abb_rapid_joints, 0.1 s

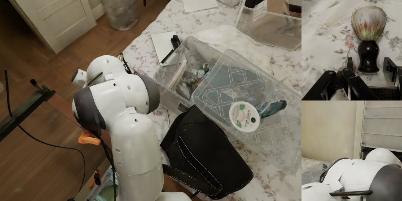R joints 44 48 19 -104 -52 114 -24, 347 409 25, 31 -53 -79, -84 -54 3, 55. Camera 84 53 965, 35 24 -91, 57 -82 0
MoveAbsJ [44.4,48.4,19.1,-103.8,-52.0,114.4,-24.2], vmax, fine, tool0;
g_MoveTo 54.6;

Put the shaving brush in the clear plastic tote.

MoveAbsJ [44.4,48.5,19.0,-104.8,-52.9,116.2,-22.0], vmax, fine, tool0;
g_MoveTo 53.6;
